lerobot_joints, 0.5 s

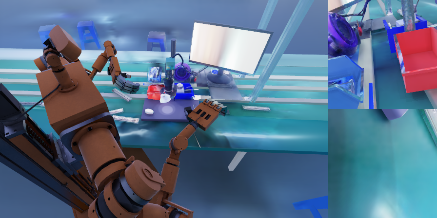R joints 120 -78 -125 -93 -44 28 63, 579 -143 55, 6 16 -98, -76 64 6, 108, tips -131 -34 145, -217 -156 115, -195 -188 112, -167 -214 99. L joints -100 -53 -119 89 -113 -135 -33, 405 428 102, 93 2 -37, 14 -94 31, 121, tips -131 38 143, -217 178 106, -191 209 105, -161 233 93. Camera 9 -557 845, 40 56 -72, 82 -58 0
{"right_j1.pos": 120.2, "right_j2.pos": -78.2, "right_j3.pos": -124.7, "right_j4.pos": -92.9, "right_j5.pos": -44.1, "right_j6.pos": 28.3, "right_j7.pos": 62.5, "right_grip.pos": 95, "right_thumb_x.pos": -130.9, "right_thumb_y.pos": -34.5, "right_thumb_z.pos": 144.5, "right_index_x.pos": -216.8, "right_index_y.pos": -155.9, "right_index_z.pos": 115.1, "right_middle_x.pos": -194.5, "right_middle_y.pos": -188.2, "right_middle_z.pos": 111.9, "right_ring_x.pos": -167.3, "right_ring_y.pos": -214.1, "right_ring_z.pos": 99.2, "left_j1.pos": -99.7, "left_j2.pos": -52.5, "left_j3.pos": -119.4, "left_j4.pos": 89.2, "left_j5.pos": -112.7, "left_j6.pos": -135.4, "left_j7.pos": -32.8, "left_grip.pos": 100, "left_thumb_x.pos": -131.5, "left_thumb_y.pos": 37.6, "left_thumb_z.pos": 143.1, "left_index_x.pos": -217.0, "left_index_y.pos": 178.4, "left_index_z.pos": 106.0, "left_middle_x.pos": -191.2, "left_middle_y.pos": 208.6, "left_middle_z.pos": 105.0, "left_ring_x.pos": -161.5, "left_ring_y.pos": 232.9, "left_ring_z.pos": 93.3}

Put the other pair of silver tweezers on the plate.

{"right_j1.pos": 117.1, "right_j2.pos": -79.9, "right_j3.pos": -124.4, "right_j4.pos": -87.2, "right_j5.pos": -58.0, "right_j6.pos": 22.7, "right_j7.pos": 74.2, "right_grip.pos": 95, "right_thumb_x.pos": -131.2, "right_thumb_y.pos": -34.5, "right_thumb_z.pos": 144.4, "right_index_x.pos": -216.1, "right_index_y.pos": -155.5, "right_index_z.pos": 115.6, "right_middle_x.pos": -194.1, "right_middle_y.pos": -187.9, "right_middle_z.pos": 112.2, "right_ring_x.pos": -167.1, "right_ring_y.pos": -213.9, "right_ring_z.pos": 99.4, "left_j1.pos": -99.7, "left_j2.pos": -52.5, "left_j3.pos": -119.4, "left_j4.pos": 89.2, "left_j5.pos": -112.7, "left_j6.pos": -135.4, "left_j7.pos": -32.8, "left_grip.pos": 100, "left_thumb_x.pos": -131.4, "left_thumb_y.pos": 37.5, "left_thumb_z.pos": 143.2, "left_index_x.pos": -217.0, "left_index_y.pos": 178.4, "left_index_z.pos": 106.1, "left_middle_x.pos": -190.6, "left_middle_y.pos": 208.2, "left_middle_z.pos": 105.6, "left_ring_x.pos": -161.3, "left_ring_y.pos": 232.8, "left_ring_z.pos": 93.5}
